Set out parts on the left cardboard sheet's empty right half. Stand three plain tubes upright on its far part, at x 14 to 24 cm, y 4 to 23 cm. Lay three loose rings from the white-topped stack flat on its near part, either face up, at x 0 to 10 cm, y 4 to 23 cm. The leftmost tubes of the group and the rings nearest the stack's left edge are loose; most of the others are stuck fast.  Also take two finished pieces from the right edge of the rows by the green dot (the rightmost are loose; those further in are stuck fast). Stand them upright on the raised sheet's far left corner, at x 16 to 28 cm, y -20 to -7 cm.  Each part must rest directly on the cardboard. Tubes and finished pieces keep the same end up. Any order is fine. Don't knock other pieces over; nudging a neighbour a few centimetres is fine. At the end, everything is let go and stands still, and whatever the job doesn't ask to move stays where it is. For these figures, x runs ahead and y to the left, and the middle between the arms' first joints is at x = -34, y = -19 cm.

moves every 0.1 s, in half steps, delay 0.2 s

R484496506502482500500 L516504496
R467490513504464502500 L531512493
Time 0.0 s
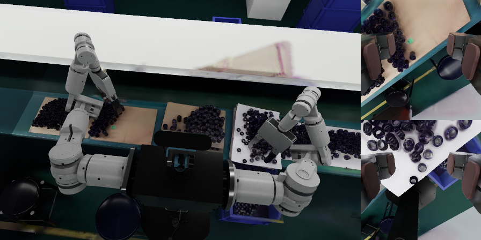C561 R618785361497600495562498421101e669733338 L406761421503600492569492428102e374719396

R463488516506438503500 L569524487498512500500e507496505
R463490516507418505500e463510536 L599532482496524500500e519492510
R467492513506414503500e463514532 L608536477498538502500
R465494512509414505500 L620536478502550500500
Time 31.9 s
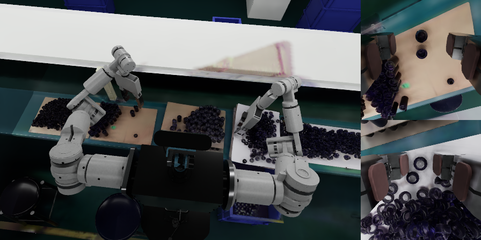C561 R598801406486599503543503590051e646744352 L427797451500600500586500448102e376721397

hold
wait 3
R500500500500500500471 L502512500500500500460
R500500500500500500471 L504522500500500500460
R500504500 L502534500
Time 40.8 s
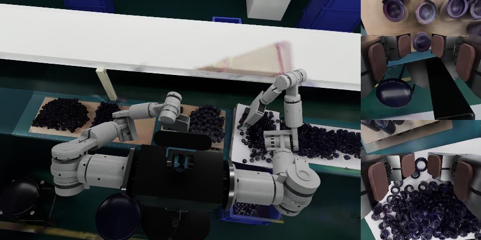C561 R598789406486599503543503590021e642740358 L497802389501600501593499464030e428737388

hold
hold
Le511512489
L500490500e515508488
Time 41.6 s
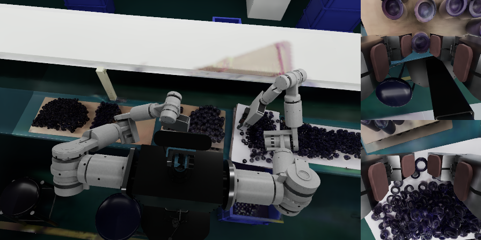C561 R598789406486599503543503590021e642740358 L497800389501600500593499464032e431739386

L500448502
L500470502
L502490502e499486508
L500500500e495492507
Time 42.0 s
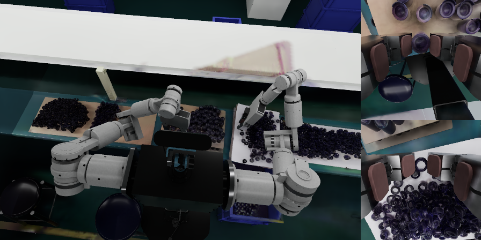C561 R598789406486599503543503590021e642740358 L497789389501600500593499464032e434733387

L496500504
hold
hold
hold
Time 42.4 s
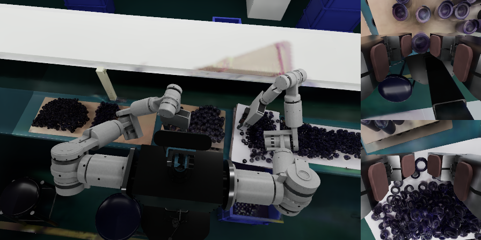C561 R598789406486599503543503590021e640740359 L497789389501600500593499464032e433731389

R480498500 L493486507
R462494500 L485472512
R420492502 L454478539500508500500
R386490502 L422490564500516500500e417482537
R365490500503496506500 L400506583500526500500e391486539
R361492500505496508500 L393514591500536502500
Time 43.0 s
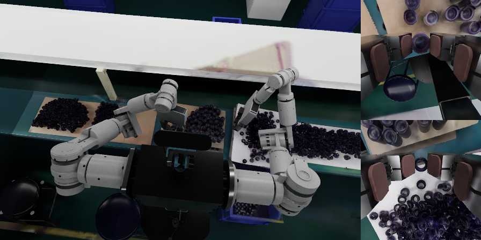C561 R583788405486599503543504590021e631740362 L488785396501600500591499458032e426730392

R361496500505496510500 L390526588500544502500
R359498500505494514500 L392534587500548500500
R359500498508494515500 L390538588500548500500
R359500496508494515500 L390538586500546502500e405502496
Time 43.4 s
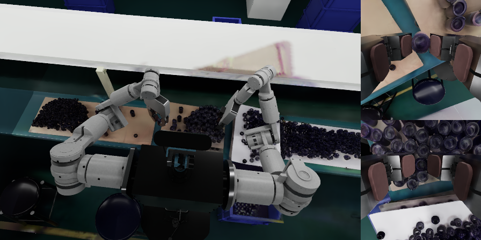C561 R554787406479598506541504591021e615742366 L467790415501600500571499429032e403728397

R359500496508492515500 L390540584500540502500e415500491
R365500498508492515500 L396542581500534500500
R361500496508494517500e461510492 L407556570500520500500
R361500496506494519500e469508491 L423568556500508502500
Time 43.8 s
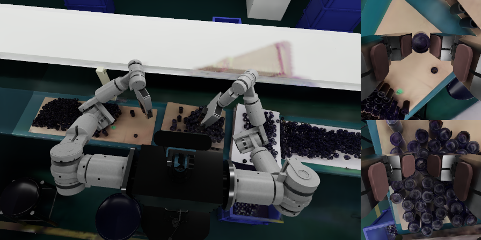C561 R525786406467594511536502593021e602745364 L445798432501600500543500410032e385728396

R367502498508494517500 L457572531
R365502498508494515500 L483570510
R361504496506494516500e463498496 L494550499
R361504496506494516500e470490501 L498530496
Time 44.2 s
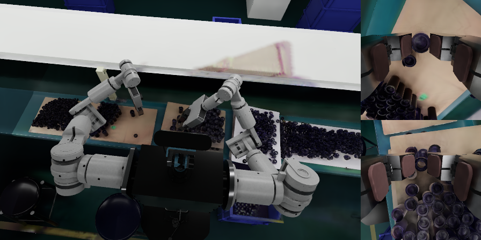C561 R499786407456588515532501595021e595747362 L435810441500600501541500409032e376730393

R371526501505494512500 L500514498
R373542501505496510500 L500504500
R381566500503498508500e465502488
R388580501503496506500e471496493
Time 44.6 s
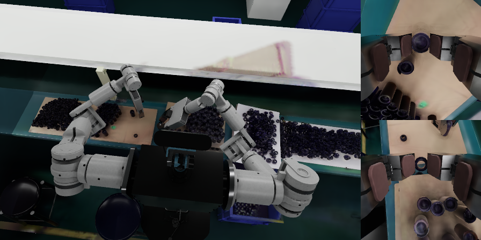C561 R467790408445582517529500596021e585747360 L435816440500600500541500409032e376733391

R412590507
R424586504
R442574502e481482506
R464564504
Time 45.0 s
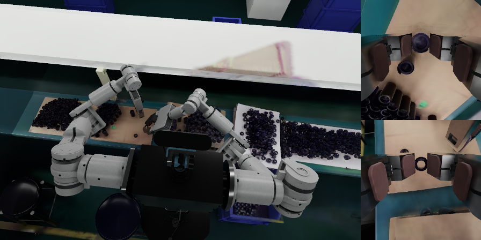C561 R446807409442580517527500596021e578747358 L435816440500600500541500409032e376733391

R484546504
R494530501
R496514500
R500504500
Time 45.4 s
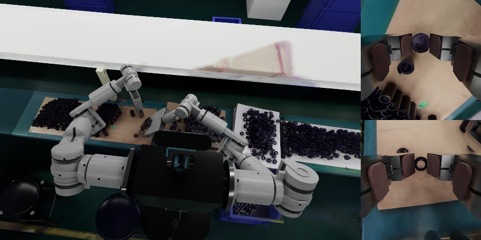C561 R440817409443580517527499596021e576745359 L435816440500600500541500409032e376733391

hold
hold
R500504500500500500533 L500504500500500500522
R500506500500500500533 L500506500500500500522
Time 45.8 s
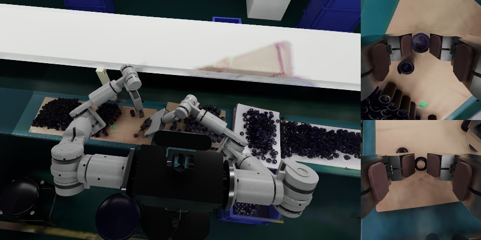C561 R440818409443580517527499596021e576745358 L435816440500600500541500409032e376733391

R506486499500500500510 L498496500500500500506
R512466499 L500486500
R540434496e548476533 L500466500
R566410495500500500505e571470541 L500450500
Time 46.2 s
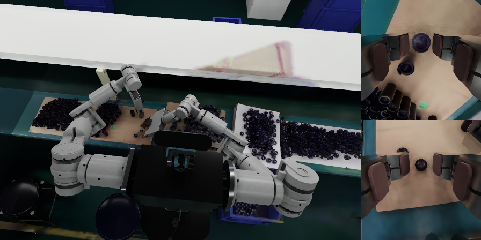C561 R441816409443580517527499596050e578744359 L435816440500600500540500409051e376733391

R593408501502500500540 L489440495500502498540
R602408496502500500540 L481440488500504498540
R611422489502496498522 L455452472498514498524
R614432478502492496509 L439464458497524494510
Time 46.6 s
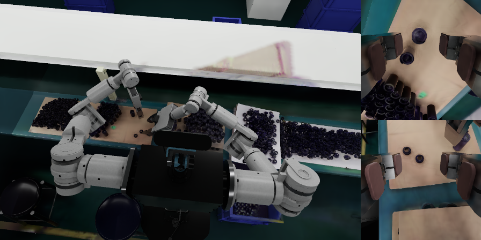C561 R455799407443580516526499596087e590740366 L433806439501600499539499408084e374729392

R621456465501488494500 L429480453495534492500
R624474457503484492500 L425490451495540490500
R625492449503480490500e563522484 L424494449495544488500
R623500445503476488500e552526479 L424496449493548489500
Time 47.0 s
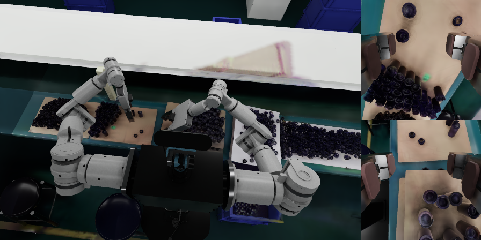C561 R483787398445583512517498598101e609738368 L419799429505600495514495401100e359727387

R620500439501474488500 L424496449493550491500
R621500443503472486500 L424494449493550489500
R623502443502470484500 L426496449493546489500
R623500443502470484500e535504488 L427496453495540490500
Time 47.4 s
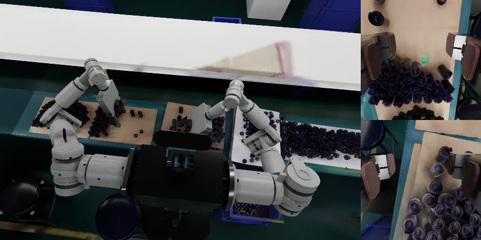C561 R506787387451587504499495600101e620741365 L406798419510599488479491403101e345725379

R623500445502470484500e529510485 L435496456497530494500
R616500440502470484500 L442496460498522496500
R619500442502470484500 L452498467498514496500
R621500443503470486500 L457498472498508498500
